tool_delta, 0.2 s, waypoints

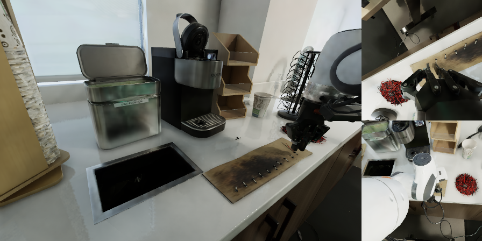R 413 292 453, -1 100 3, -100 -1 -7, 23. Camera 331, 2 42 91, 100 -4 0

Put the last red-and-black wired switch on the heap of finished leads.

R493492513501503498501
